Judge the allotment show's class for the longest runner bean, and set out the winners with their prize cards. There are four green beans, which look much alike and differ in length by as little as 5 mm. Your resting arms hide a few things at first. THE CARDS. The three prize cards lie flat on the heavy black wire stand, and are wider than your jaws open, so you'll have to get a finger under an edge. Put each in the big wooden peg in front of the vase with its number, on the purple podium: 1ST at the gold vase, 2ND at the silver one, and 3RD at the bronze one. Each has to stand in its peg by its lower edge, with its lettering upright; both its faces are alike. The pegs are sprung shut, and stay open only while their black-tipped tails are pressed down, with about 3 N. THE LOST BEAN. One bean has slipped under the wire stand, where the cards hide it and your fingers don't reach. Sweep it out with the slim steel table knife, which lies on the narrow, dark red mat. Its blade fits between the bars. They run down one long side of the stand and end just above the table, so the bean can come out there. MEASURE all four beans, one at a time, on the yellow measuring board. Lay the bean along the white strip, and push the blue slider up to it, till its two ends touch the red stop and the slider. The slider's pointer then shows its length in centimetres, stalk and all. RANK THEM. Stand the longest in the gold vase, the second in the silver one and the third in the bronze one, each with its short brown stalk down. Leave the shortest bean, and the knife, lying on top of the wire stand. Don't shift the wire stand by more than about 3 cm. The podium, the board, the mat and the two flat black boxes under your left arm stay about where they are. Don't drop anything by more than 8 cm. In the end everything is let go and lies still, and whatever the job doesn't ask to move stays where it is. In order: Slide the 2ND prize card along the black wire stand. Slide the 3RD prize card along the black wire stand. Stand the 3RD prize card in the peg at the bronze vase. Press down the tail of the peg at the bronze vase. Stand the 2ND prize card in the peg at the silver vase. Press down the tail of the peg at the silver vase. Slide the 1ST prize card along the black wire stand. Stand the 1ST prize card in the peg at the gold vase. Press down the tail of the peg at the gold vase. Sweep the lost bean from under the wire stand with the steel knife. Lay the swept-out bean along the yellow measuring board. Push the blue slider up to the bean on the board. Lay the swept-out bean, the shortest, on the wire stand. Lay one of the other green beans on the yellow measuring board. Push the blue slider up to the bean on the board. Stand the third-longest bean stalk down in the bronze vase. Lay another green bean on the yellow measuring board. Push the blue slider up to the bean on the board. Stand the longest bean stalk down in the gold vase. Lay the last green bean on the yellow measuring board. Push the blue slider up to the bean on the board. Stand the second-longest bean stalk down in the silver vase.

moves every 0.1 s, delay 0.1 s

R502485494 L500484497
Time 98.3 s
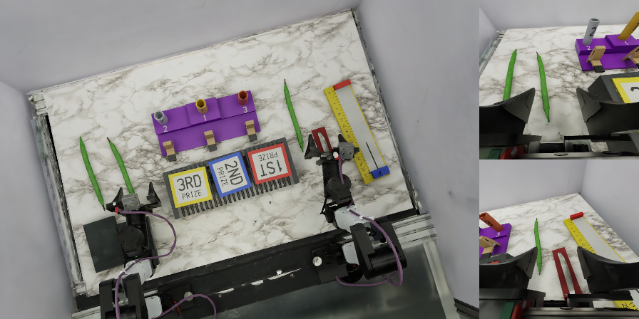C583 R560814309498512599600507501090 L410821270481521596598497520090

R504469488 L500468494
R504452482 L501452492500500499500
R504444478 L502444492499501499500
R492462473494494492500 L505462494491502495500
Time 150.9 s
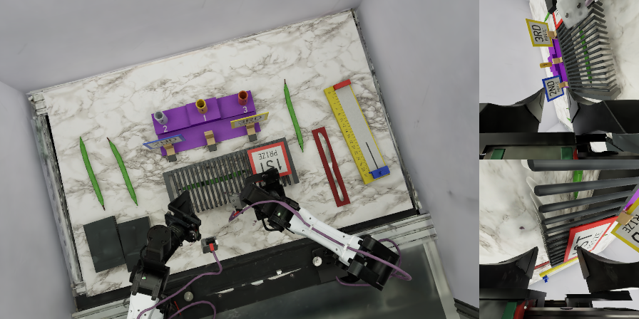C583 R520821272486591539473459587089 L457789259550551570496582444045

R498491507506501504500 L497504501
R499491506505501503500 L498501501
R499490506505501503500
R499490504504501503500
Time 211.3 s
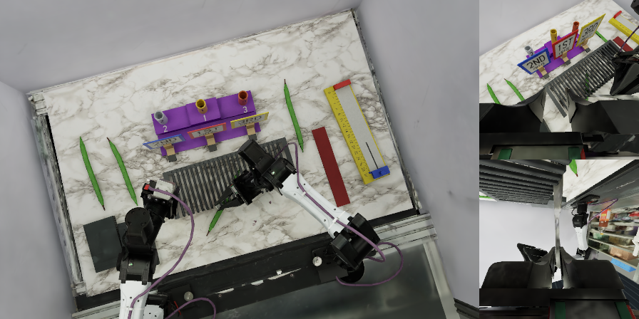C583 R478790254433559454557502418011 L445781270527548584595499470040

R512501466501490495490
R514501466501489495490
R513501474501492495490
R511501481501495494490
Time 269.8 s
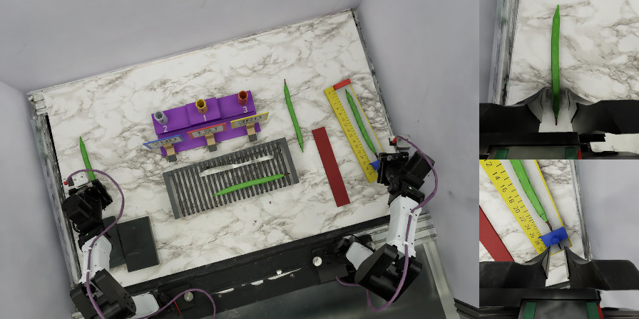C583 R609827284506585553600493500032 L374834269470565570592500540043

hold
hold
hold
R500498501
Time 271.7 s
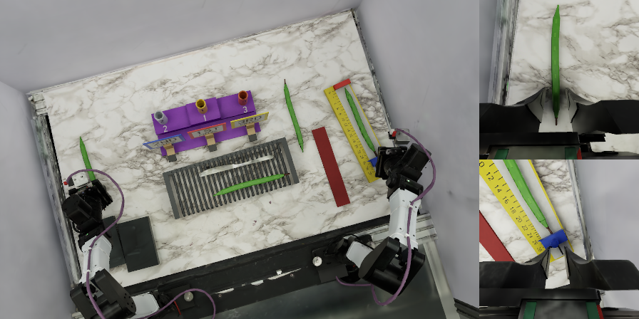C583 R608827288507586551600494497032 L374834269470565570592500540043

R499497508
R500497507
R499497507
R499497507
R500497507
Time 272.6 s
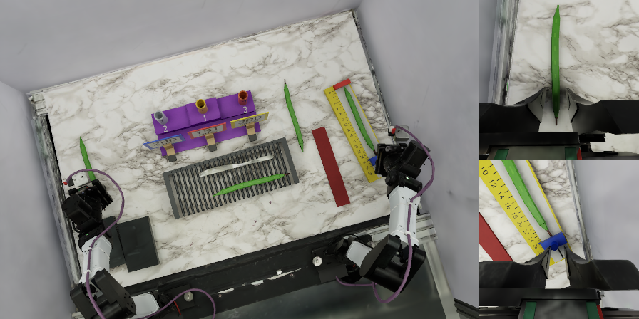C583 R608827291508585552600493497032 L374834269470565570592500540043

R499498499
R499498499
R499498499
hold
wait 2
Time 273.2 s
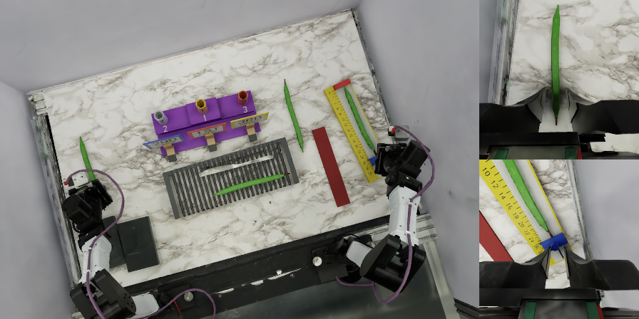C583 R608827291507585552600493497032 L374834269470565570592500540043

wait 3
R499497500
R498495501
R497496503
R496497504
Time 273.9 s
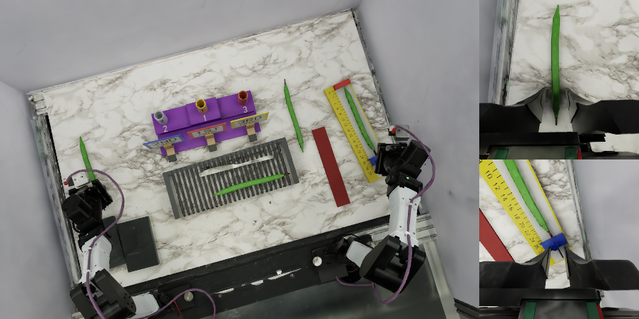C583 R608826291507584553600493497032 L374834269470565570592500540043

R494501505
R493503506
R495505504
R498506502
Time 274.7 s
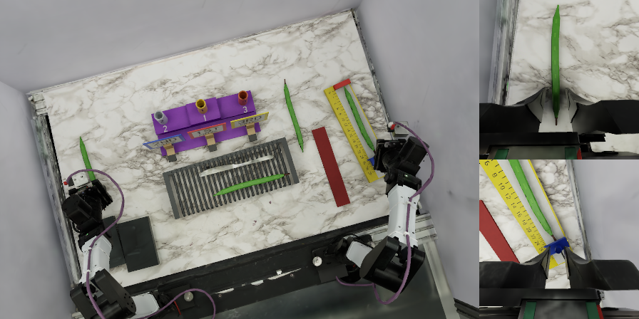C583 R606824294506583555600494498032 L374834269470565570592500540043

R501508498497500499476
R501506498498500499483
R500505499498500500493
R499505499499500500493
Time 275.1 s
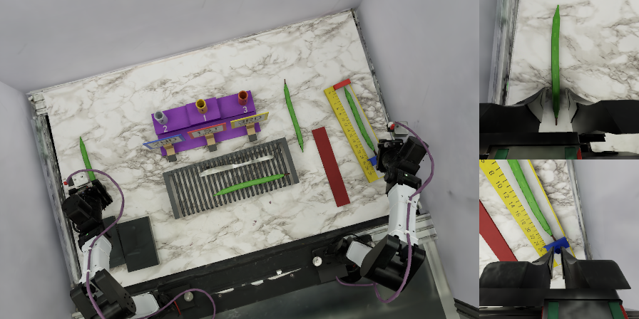C583 R606824294506584554600494498016 L374834269470565570592500540043

R499504499499500500493
R499504499
R499504499
R499505500
R498505501
R498505502
R497505504
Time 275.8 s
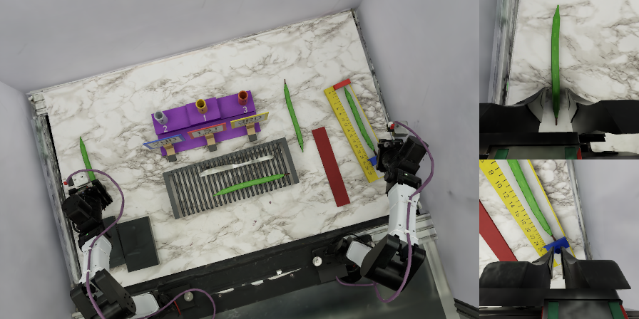C583 R606824294507584554600494498016 L374834269470565570592500540043

R497505503
R498505503
R498505503
R498505503
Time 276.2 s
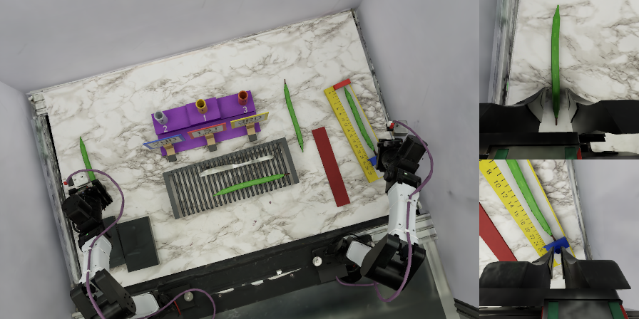C583 R606824294507585553600493497016 L374834269470565570592500540043

R498505503
R498505503
R498505503
R498505503
R498505503
R498505503
R498505503
R498505503
R498505503
R500505498
R503505492
R505505487
R507504482
R507504478
R509504474
R509504473
R510504472
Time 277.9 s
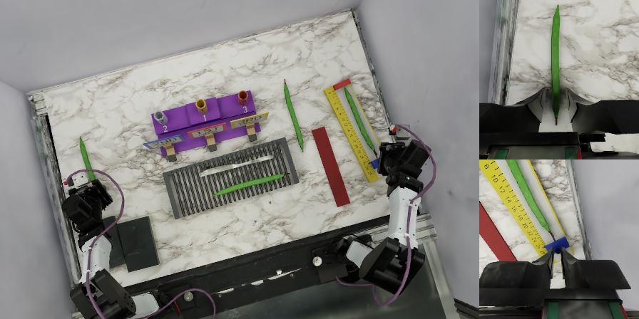C583 R607824291506584554600494497016 L374834269470565570592500540043

R507504477
R505503482
R503504487
R502503488
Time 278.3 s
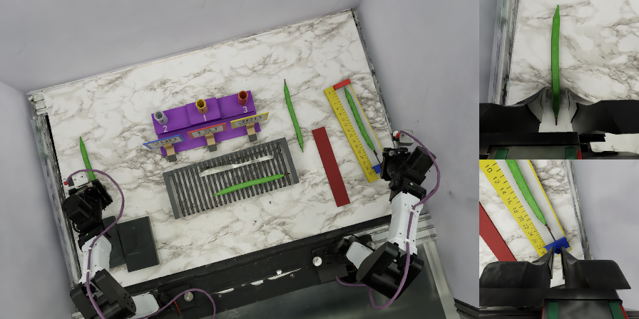C583 R609824288506584554600495497016 L374834269470565570592500540043

R502503488498499499522
R502504488498499499522
R502503489498499499518
R499501494
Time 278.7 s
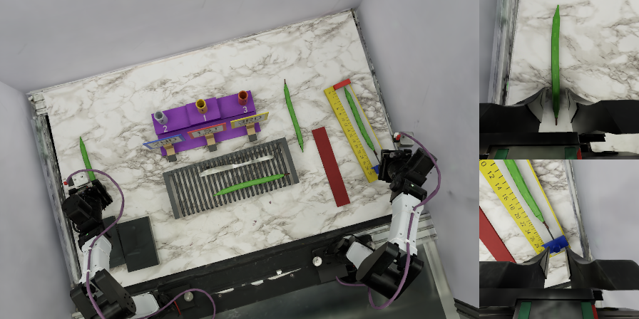C583 R610826286506585553600494498036 L374834269470565570592500540043

R498497499
R499497501
R498499501
hold
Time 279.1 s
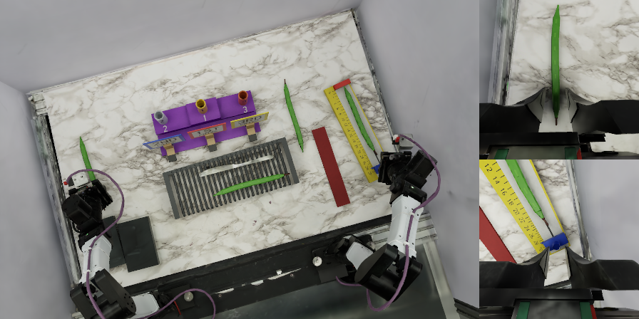C583 R610825284506585552600493499037 L374834269470565570592500540043

hold
R500485500
R500469499
R497456507500499500500
R495447519501496499500
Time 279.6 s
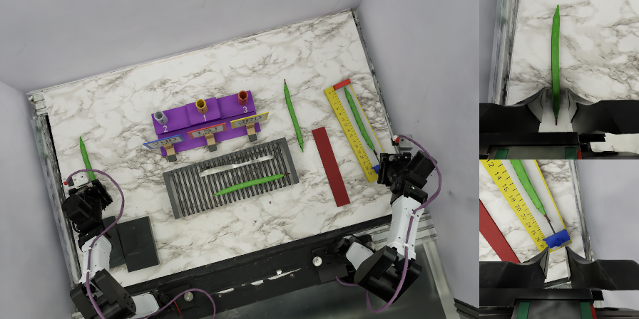C583 R609824283505586550600495499037 L374834269470565570592500540043

R489463530498494500500
R480484534494491501500
R477503537491491502500
R477510538490492503500
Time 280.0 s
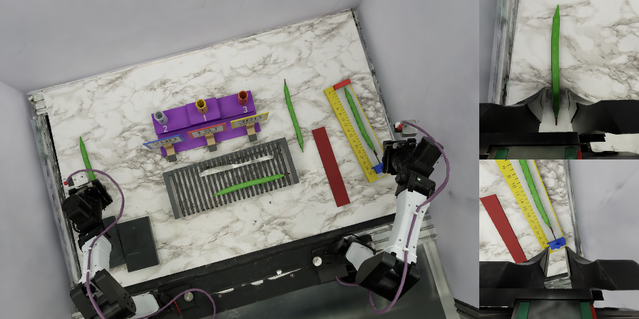C583 R607810293503585552599492507037 L374834269470565570592500540043

R480506540491493502500
R482501544494493501500
R481500545494493500500
R480503543494492500500
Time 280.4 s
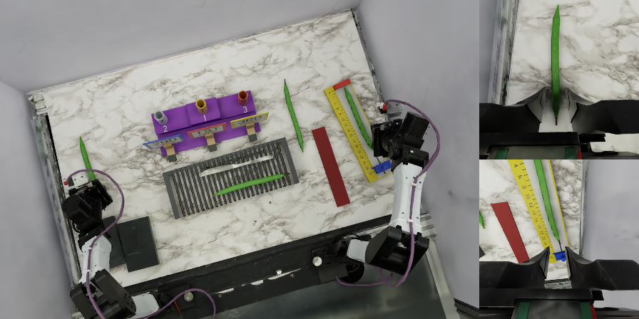C583 R600813305497589545598494519037 L374834269470565570592500540043

R480504542493492501500
R479505541493492501500
R479505541492492501500
R478505539492491500500
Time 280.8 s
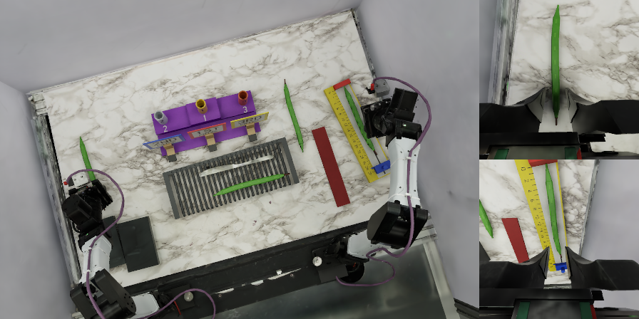C583 R595813317493591540596496527037 L374834269470565570592500540043

R477508538491490500500
R477510536490489499500
R482511527490491499500
R487522515486493497500
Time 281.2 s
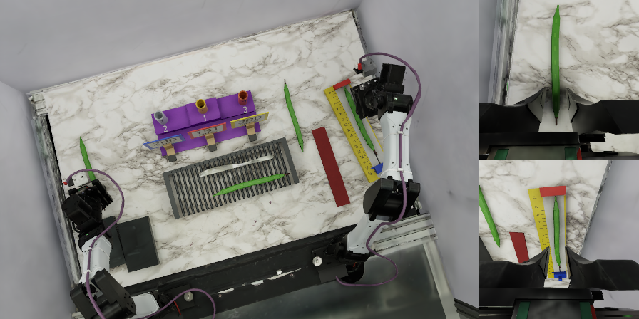C583 R588814333489593534593497537037 L374834269470565570592500540043

R491530503483496496500
R495527499485497495500
R496528495486498495500
R497524492487498495500
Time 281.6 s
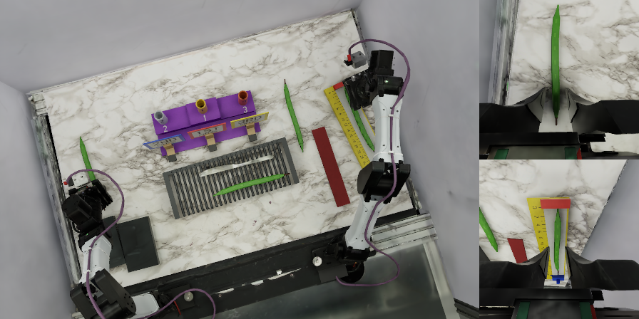C583 R586820337490597524591499541037 L374834269470565570592500540043

R498515496491499496500
R498515498493499497500
R497516497494499498500
R497513498495499498500
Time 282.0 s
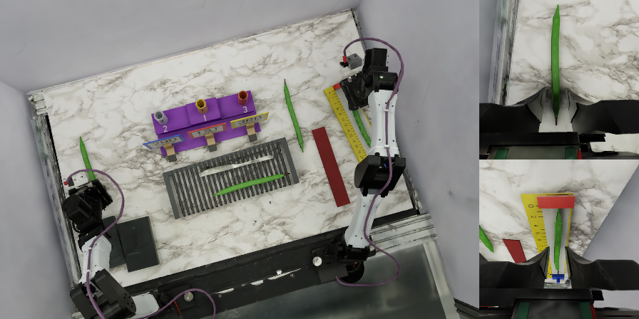C583 R586825336493599515591500541037 L374834269470565570592500540043

R496514499495499498500
R496514500496499498500
R496514500496499498500
R496514500496499498500
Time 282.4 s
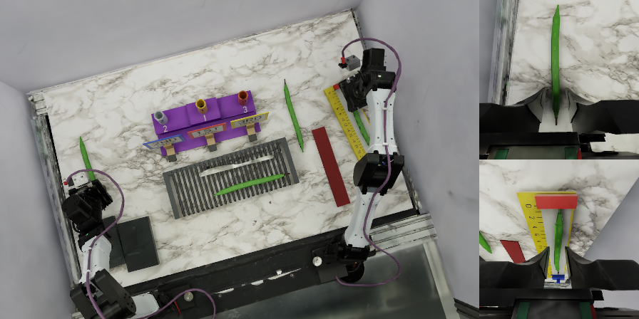C583 R586827336494599513591500542037 L374834269470565570592500540043

R496516500495499498500
R496516500495499498500
R496513500496499499500
R496509499497500499500
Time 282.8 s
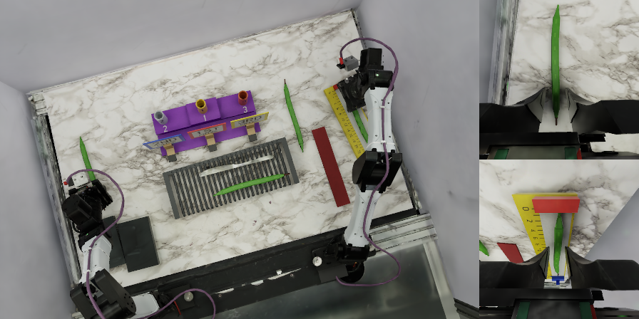C583 R586830336496599510591500542037 L374834269470565570592500540043

R496505499
R496505500
R496505500
R496505500
R496505500
R497504499
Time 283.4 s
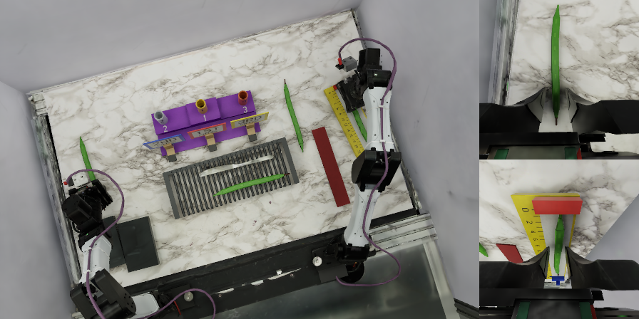C583 R586831336496599509591499542037 L374834269470565570592500540043

R499503499
hold
hold
hold
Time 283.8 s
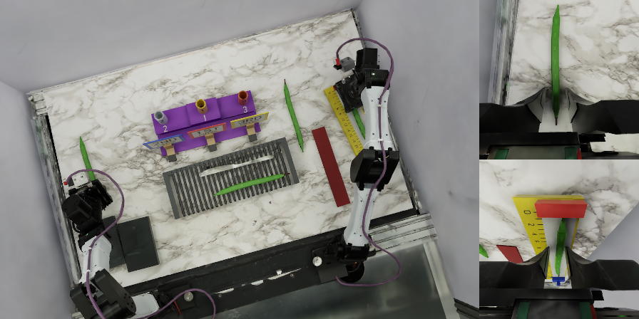C583 R585832336496600508590500543037 L374834269470565570592500540043

hold
hold
hold
R501500500500500500464
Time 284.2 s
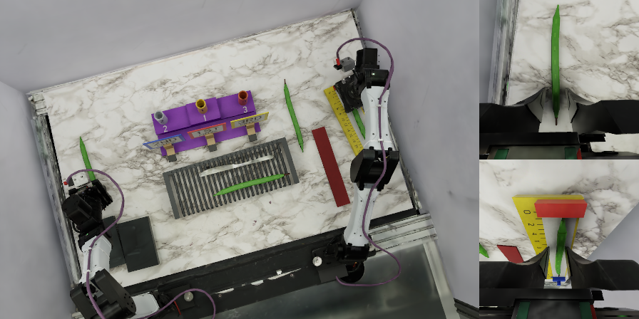C583 R585832336496600508591500542037 L374834269470565570592500540043

R501500500500500500464
R501500500500500500477
R501500500500500500484
R501500500500500501484
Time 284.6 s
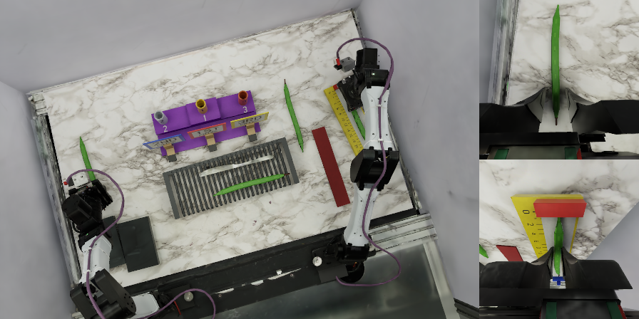C583 R585832336497600508591499542017 L374834269470565570592500540043

R500500500500500501484
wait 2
R498485499504499502490
R497470498508499504490
R493451498514499507490
R489433499521500509490
R485411508532501512490
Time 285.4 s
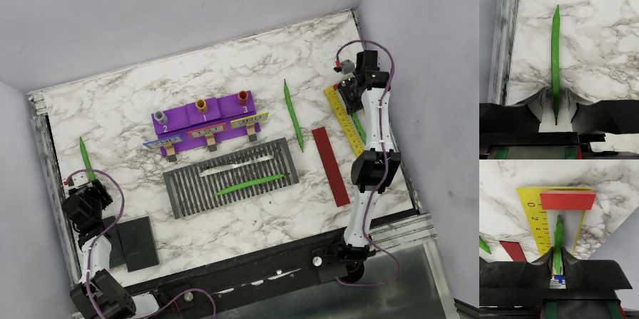C583 R584829332494600508591502542017 L374834269470565570592500540043

R482398514539503514490
R479394517542505516490
R476397518543505517490
R469406518542505518490
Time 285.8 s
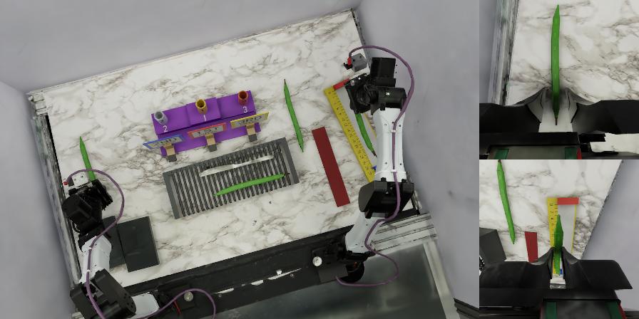C583 R580803332484591538592499540017 L374834269470565570592500540043

R463411518541504518490
R450418522542503518490
R440420525544502518490
R423428528545500518490
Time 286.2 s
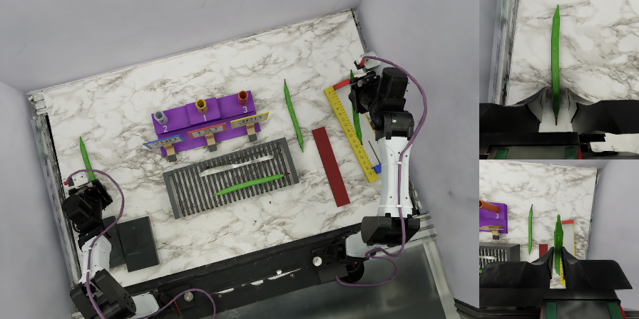C583 R571782335477572566594500533017 L374834269470565570592500540043

R417432530545500518490
R418434532546501517490
R422434531546503517490
R425433526544504516490
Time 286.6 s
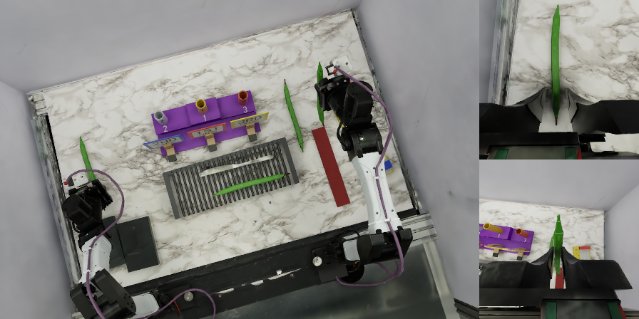C583 R544774340465545582592502538017 L374834269470565570592500540043

R427431521543505517490
R435439516537505515490
R442456511529504514490
R449471503521504511490
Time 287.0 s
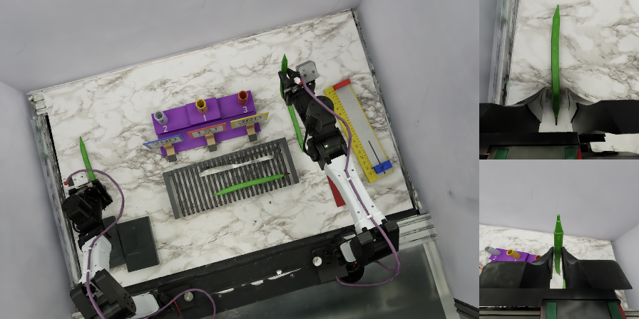C583 R519763344460514591591500541017 L374834269470565570592500540043

R451475498517503509490
R450474492515502509490
R448472490514500509490
R457477492513501509490
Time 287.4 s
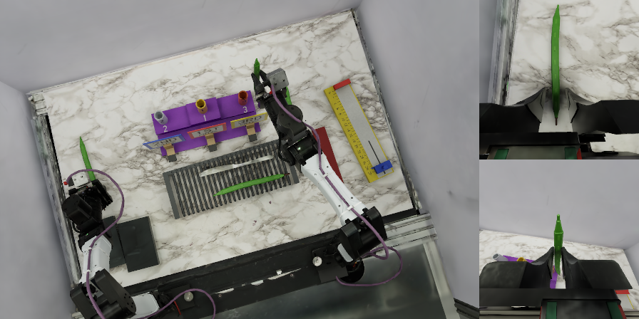C583 R501765343458506591591499542017 L374834269470565570592500540043

R467484495513502508490
R484483498511503508490
R496480501510504507490
R502475501510504507490
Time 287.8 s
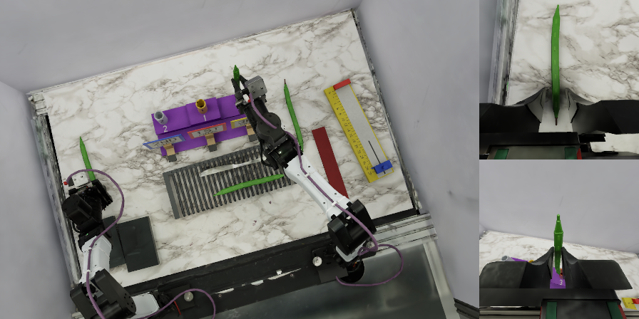C583 R490768341457503590590499543017 L374834269470565570592500540043

R503473500510503506490
R502476499509502506490
R502478499508501505490
R501480498507501505490
